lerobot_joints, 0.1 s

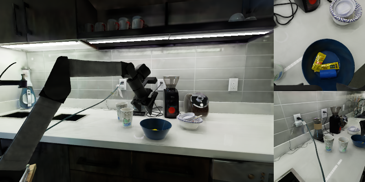R joints 4 119 121 -52 -7 -7, 512 51 143, 62 16 -76, 23 -97 -1, 70. Camera 176 -414 315, 52 85 -11, 85 -53 -1
{"j1.pos": 4.0, "j2.pos": 119.4, "j3.pos": 121.3, "j4.pos": -52.3, "j5.pos": -6.8, "j6.pos": -6.7, "grip.pos": 95}

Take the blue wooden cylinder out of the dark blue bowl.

{"j1.pos": 2.9, "j2.pos": 123.6, "j3.pos": 127.9, "j4.pos": -59.1, "j5.pos": -6.5, "j6.pos": -8.5, "grip.pos": 94}
